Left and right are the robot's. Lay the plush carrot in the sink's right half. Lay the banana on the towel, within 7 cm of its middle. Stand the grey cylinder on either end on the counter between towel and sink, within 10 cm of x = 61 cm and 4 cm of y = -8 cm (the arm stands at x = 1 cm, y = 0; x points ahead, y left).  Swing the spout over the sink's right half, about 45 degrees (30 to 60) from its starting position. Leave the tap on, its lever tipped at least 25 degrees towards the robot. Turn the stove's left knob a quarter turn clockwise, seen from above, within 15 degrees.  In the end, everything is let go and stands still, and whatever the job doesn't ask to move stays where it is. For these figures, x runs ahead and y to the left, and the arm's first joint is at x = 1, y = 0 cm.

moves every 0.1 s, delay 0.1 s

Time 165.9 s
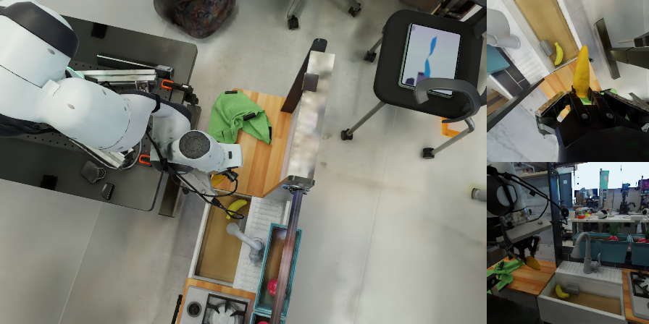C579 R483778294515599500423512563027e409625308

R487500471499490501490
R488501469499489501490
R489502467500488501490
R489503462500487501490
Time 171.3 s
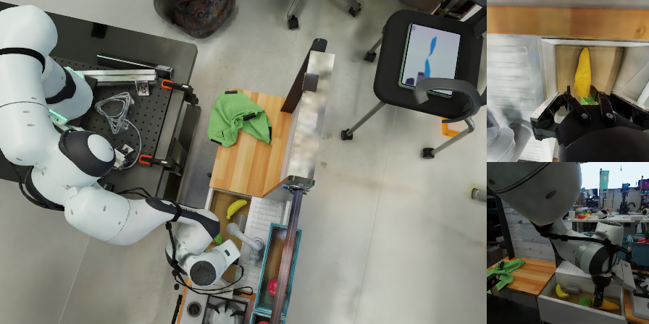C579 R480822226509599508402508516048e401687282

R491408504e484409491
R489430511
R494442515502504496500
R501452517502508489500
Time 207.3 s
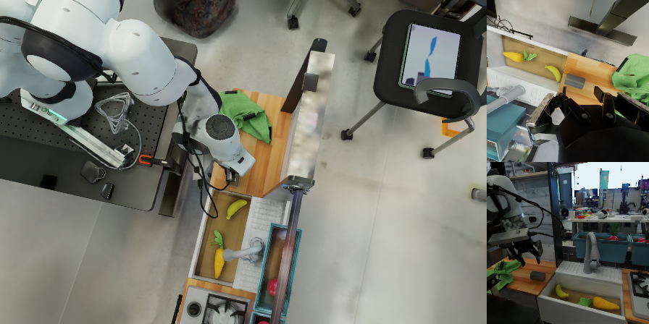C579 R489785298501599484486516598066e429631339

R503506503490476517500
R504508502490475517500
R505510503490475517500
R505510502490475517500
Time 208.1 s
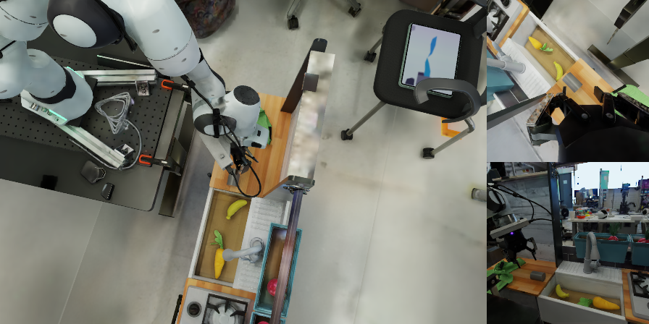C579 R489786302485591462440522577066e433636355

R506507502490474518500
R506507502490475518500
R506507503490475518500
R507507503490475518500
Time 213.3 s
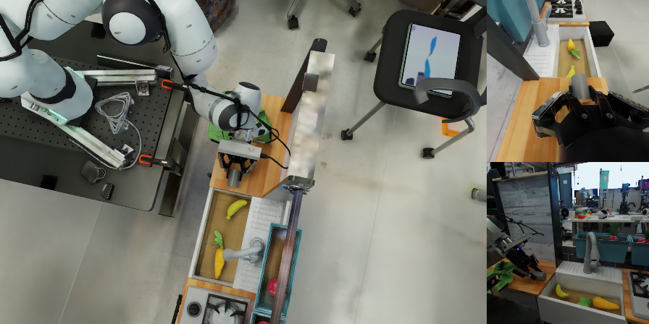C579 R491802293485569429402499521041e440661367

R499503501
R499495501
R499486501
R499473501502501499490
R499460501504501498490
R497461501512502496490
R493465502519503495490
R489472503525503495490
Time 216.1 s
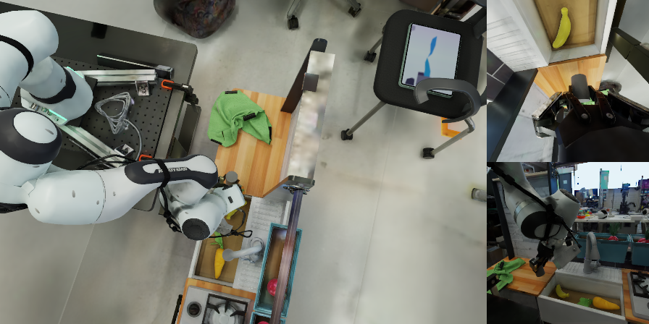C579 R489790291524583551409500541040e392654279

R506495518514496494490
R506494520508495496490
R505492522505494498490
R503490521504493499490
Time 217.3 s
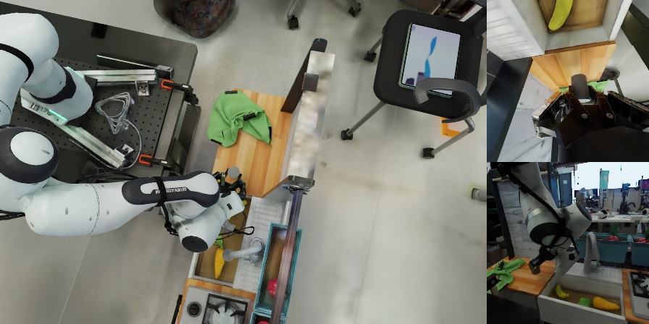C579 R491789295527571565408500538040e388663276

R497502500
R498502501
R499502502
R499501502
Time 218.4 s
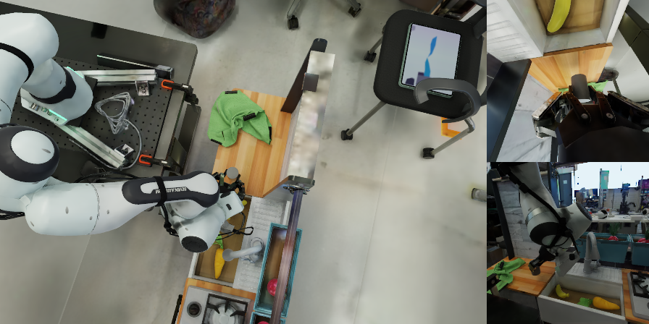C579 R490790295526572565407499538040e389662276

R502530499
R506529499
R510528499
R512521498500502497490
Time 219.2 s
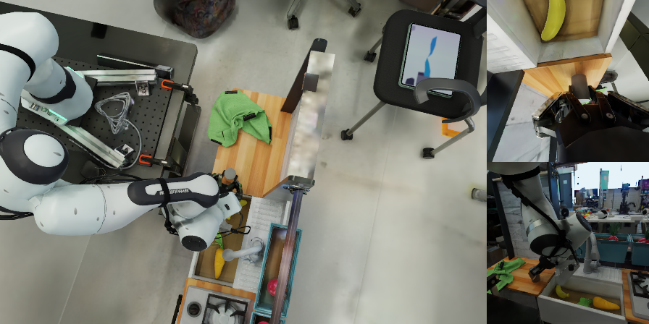C579 R488797296525572565407498538040e390667276

R509509497499501498519
R508508499500501498519
R506507500500500499513
R504504500
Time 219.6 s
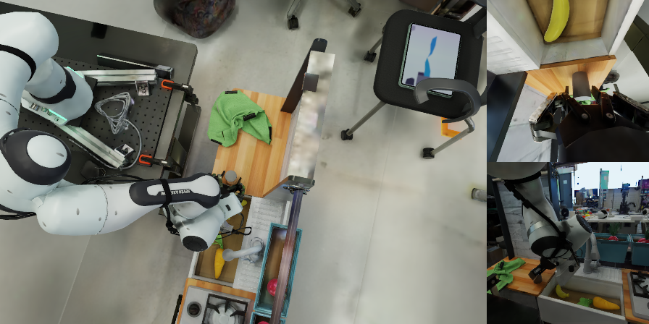C579 R489799295526572564408499538057e391669276

R502501499
R501498500
R501496500
R500496501
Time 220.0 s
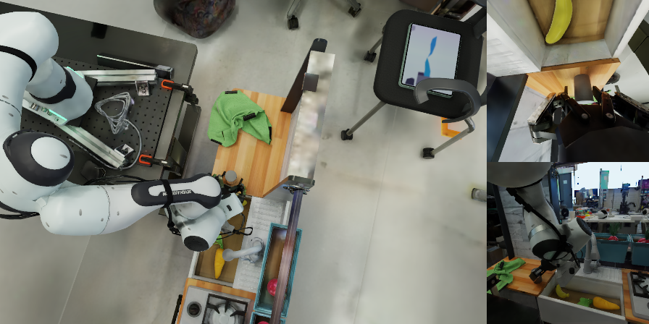C579 R490800295527572564408500538059e391671276

R499497501
R498498500
R497498500
R495493496
R493488491
R491483483498502503500
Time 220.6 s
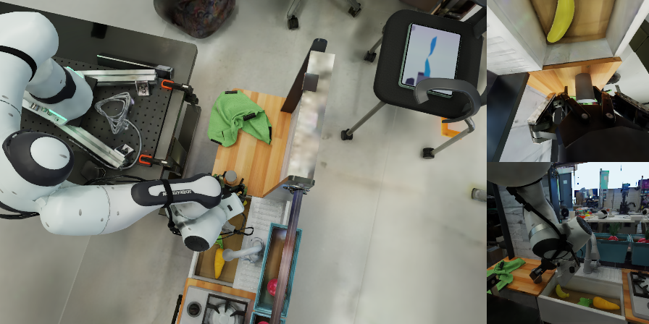C579 R491800294527572564408501538059e391670276

R489479476496504505500
R490483473492507510500
R490488474488510514500
R490495474485512517500
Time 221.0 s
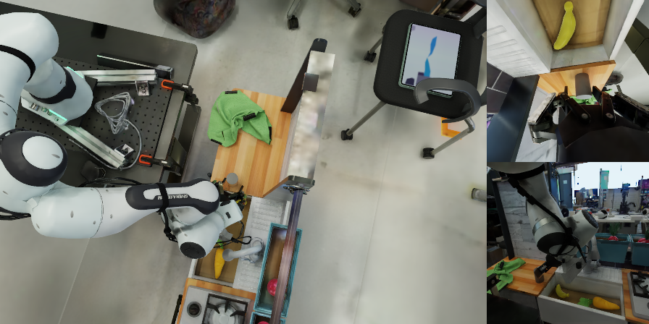C579 R491796287529575560410500543059e390667276

R491501474482513519500
R491502474481514520500
R492502472481514520500
R492500472481514518500
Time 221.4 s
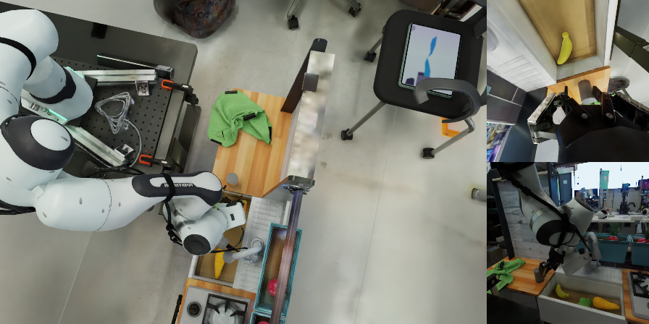C579 R490797280522586546417493555059e396659280

R492498472483512516500
R492498475485511513500
R493497481489508509500
R494498483491507508500
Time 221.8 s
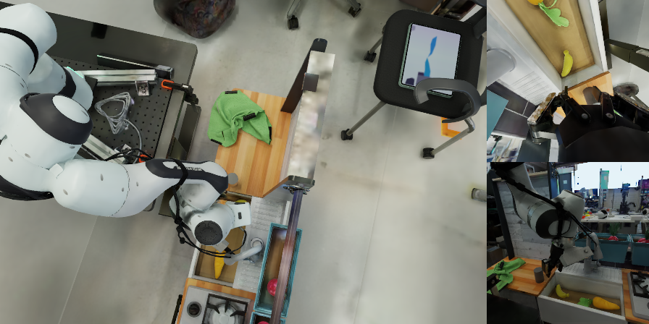C579 R489798273513594531424490564059e405653287

R494499484492507507500
R495499483492507507500
R497499483491507507500
R498498484491507507500
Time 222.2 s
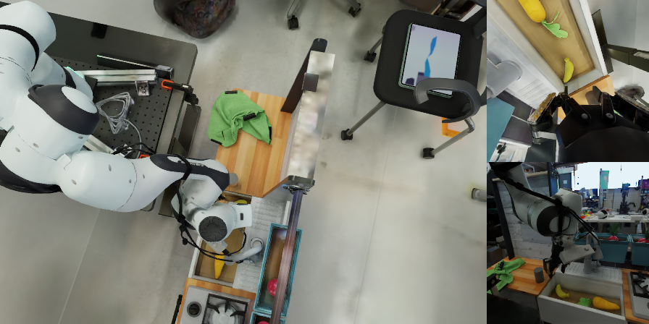C579 R488798270509597525428489569059e409652290

R499498486492506506500
R500497489494505504500
R499497492496503503500
R498496493497503502500
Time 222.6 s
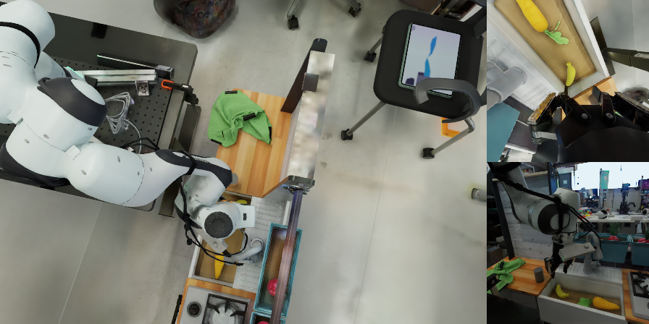C579 R489798268505598519431490572059e412651293

R497497493497502502500
R497497494497502501500
R498497496
R499497498
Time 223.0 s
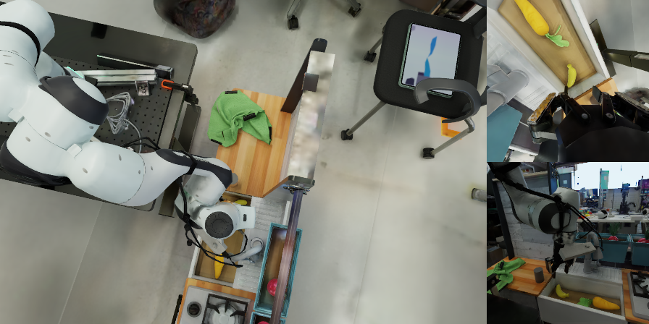C579 R488798266505598517433490573059e413651293

R499498500
R498499502
R498500502
R498500502
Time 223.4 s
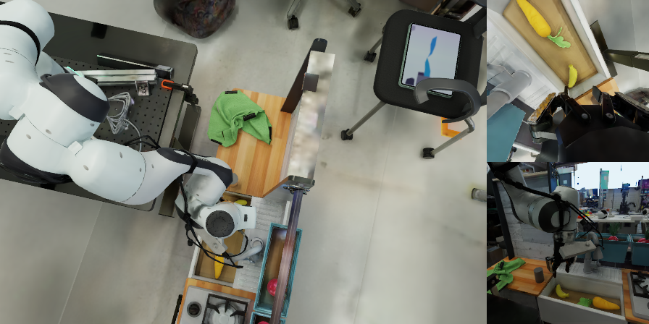C579 R488797266505599516433491574059e413650294

R498500502
hold
hold
hold
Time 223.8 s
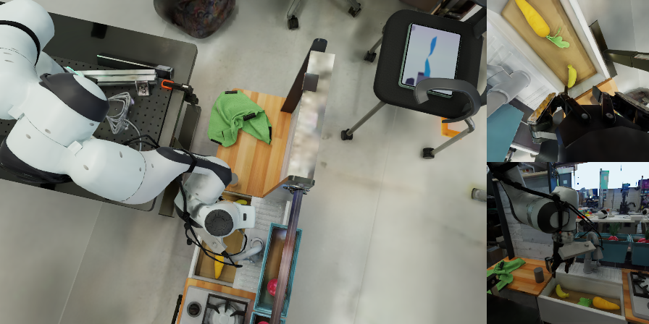C579 R488798266505599516433491574059e413650294

hold
hold
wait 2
R501509500501500499488
R501517501501501498488
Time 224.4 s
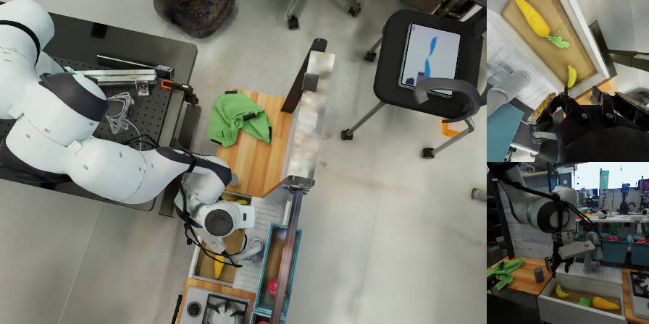C579 R488797266505599516433491574058e413650294

R503531502500501496490
R504545504500501494500
R504543504500501495500
R505548503500500494500
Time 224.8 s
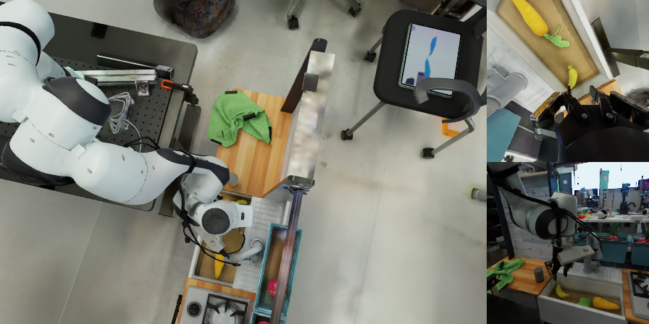C579 R487803267507598516434493575047e413653293

R508550501500500494500
R510542497500499494500
R511542497500499494500
R512543496500499494500
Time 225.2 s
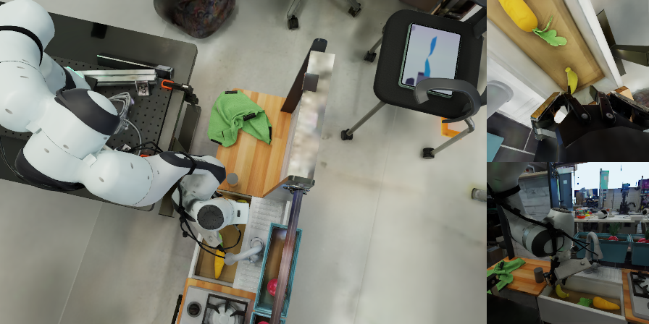C579 R487814270511598515435496576047e414662291

R512538497500498495500
R512534497500498496500
R512529498500498497500
R513526498500498497500
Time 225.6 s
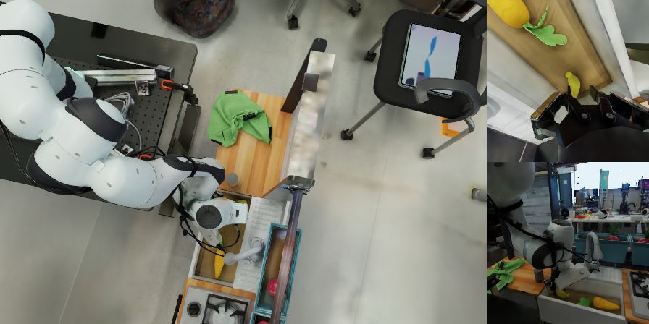C579 R487822270514598515436497577047e414669291

R513520498500498497500
R512515498500497497500
R511512499500497498500
R510510499500497498500
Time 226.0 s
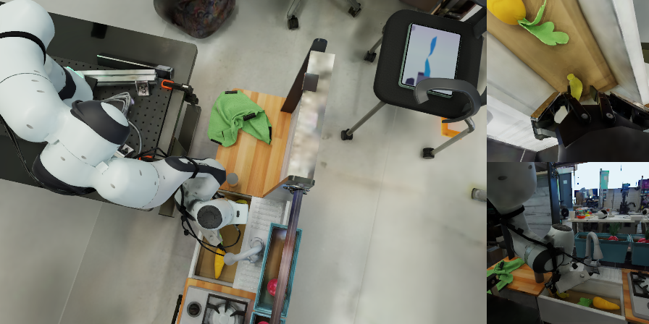C579 R488826270515598515436498577047e415673291

R509509499500498498460
R508509499500498498460
R506509500501498498460
R504507500501499499465
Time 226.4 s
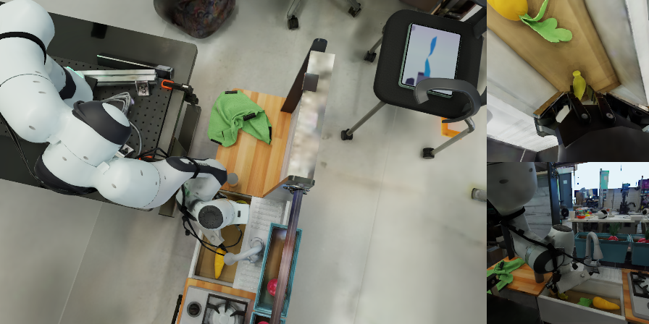C579 R490827269516598515435499576028e415675291

R502506500501499500472
R499505501501500500473
R497504502501500501474
R496504502501500501474
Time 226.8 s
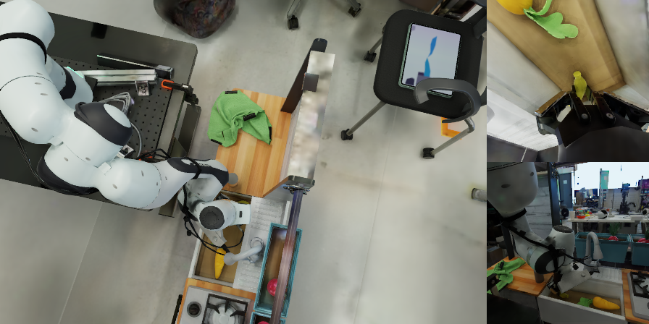C579 R491827269517598514434500575027e415675291

R496504502
R496504502
R496504502
R496504502
R494493501
R493483499
R489462496
R485441493
R478422497
R477431502
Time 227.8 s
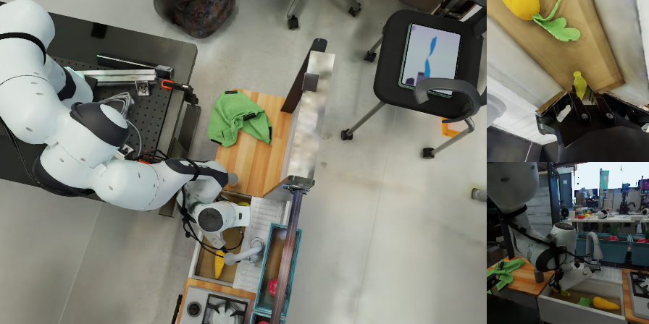C579 R492820266519597514435502576026e413670290

R471427509501499503490
R465426518502499504490
R461422524502499503490
R465436521501500503490
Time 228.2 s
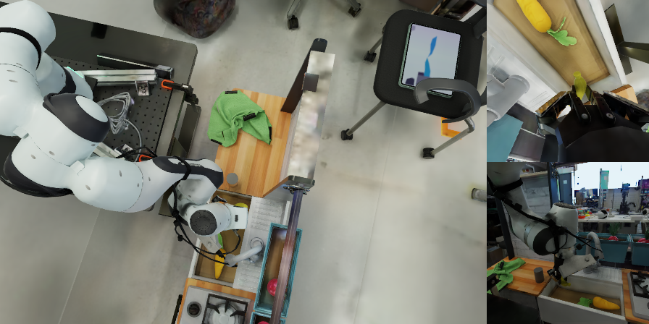C579 R489806266519597515434502575026e409657289

R468453517501500504490
R473471514500500504490
R478482512501501504490
R483487510501501503490
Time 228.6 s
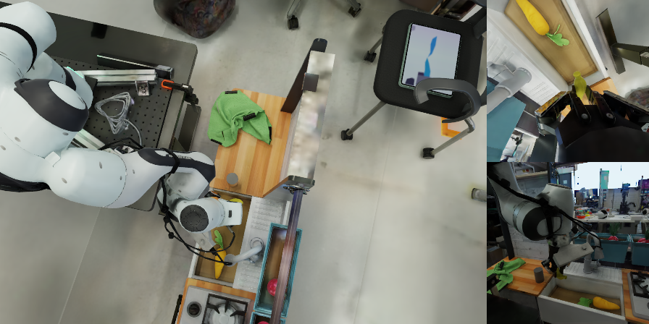C579 R485795268519597515433501574026e405646290

R485488507501502503490
R487488505500502502490
R490489504
R494492504
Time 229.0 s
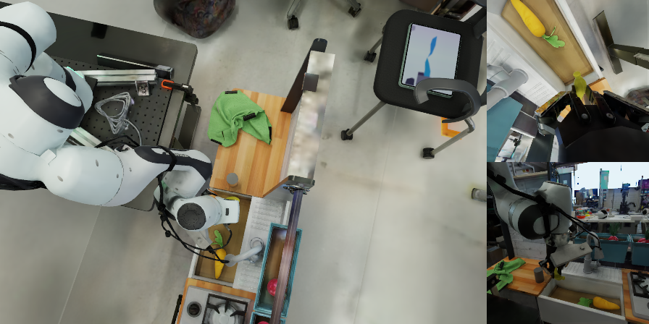C579 R482793270517597515433500574026e404643290

R497496503
hold
R501503500
R503504499
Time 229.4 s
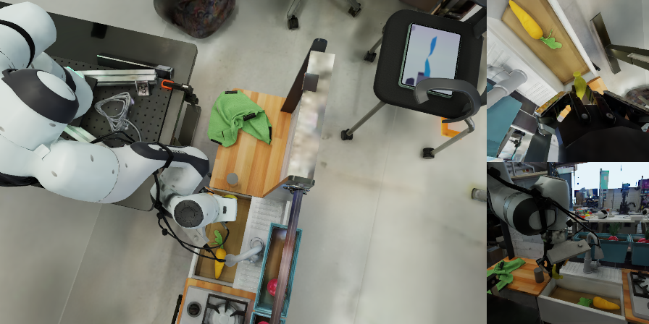C579 R480791271516597515434499575026e403640291

R503503498
R503503498
R503503498
R503503498
R503503498
R503503498
R500493505
R497482512
R494465529
R491449545500501500490
R494453555
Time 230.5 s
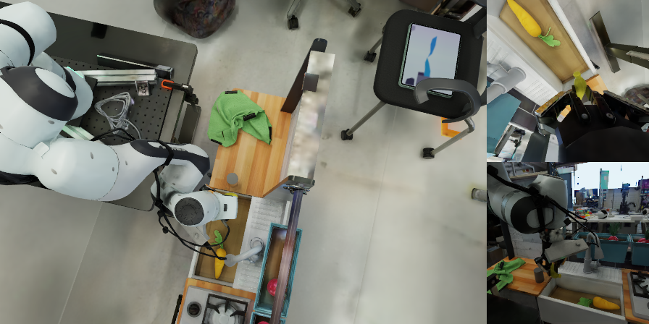C579 R481789274516597516434499575026e403638293

R495462557
R497475556
R497485543
R500492541
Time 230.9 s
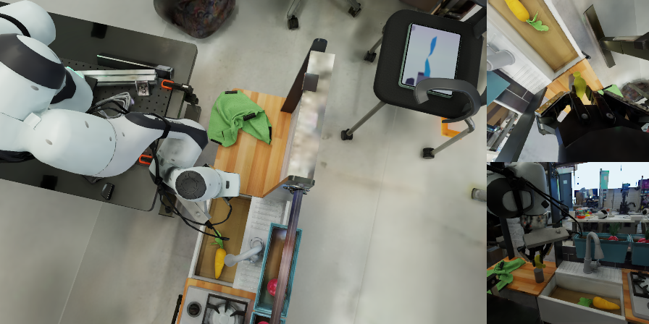C579 R483779291516597516434498575026e405628300

R502495540499502500490
R505496542
R503495535
R504495535
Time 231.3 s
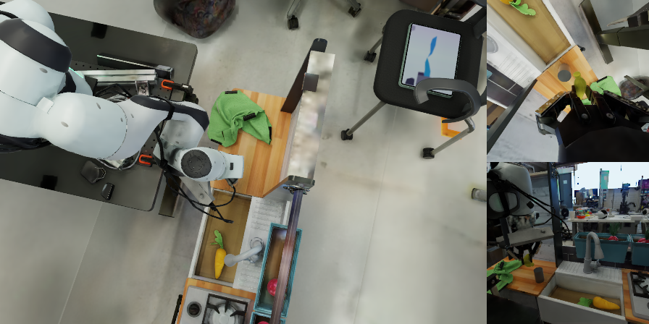C579 R486780302516597517435497576026e408627305

R504495536
R505496539498502499490
R503495533
R504495535
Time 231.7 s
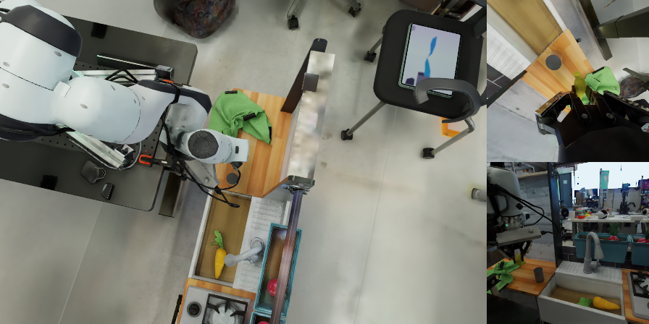C579 R490781316516597517436497577026e413627311

R505495536
R506496539
R504496532
R505500533
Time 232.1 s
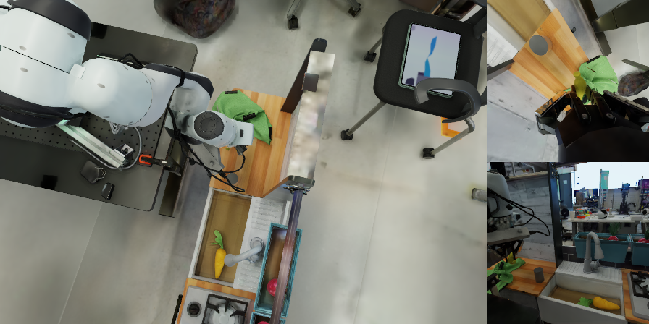C579 R493781326516597517436497577026e417628316

R505505533
R507509536498502499490
R505508527
R505521521
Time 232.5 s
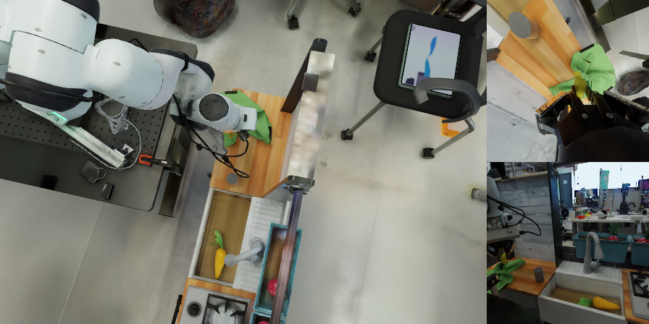C579 R495783338516598515436498577026e422629324

R505532513
R505536506
R505539504
R505538503
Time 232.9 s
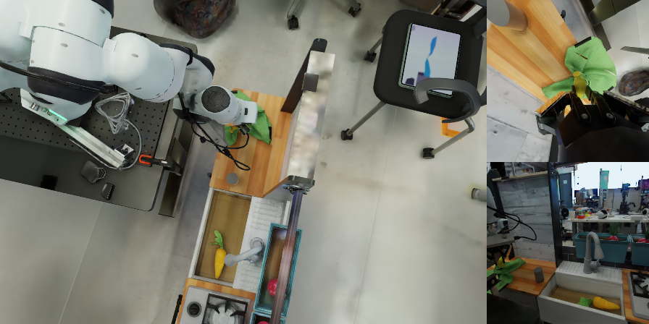C579 R495789342515598515437498577026e427633327

R505532502
R505527501
R505517500
R505509499
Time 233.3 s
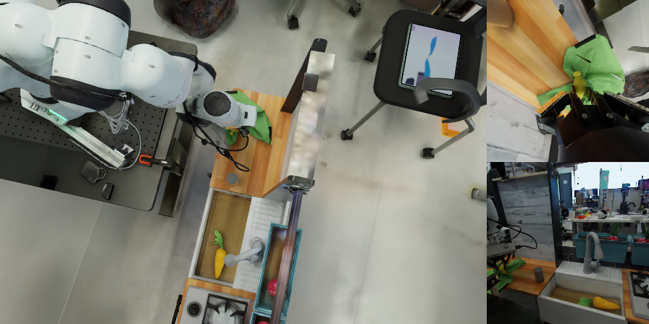C579 R495799343515598515437498578026e431641327

R505504499
R504501499
R502501500500499499517
R500501500500499499517
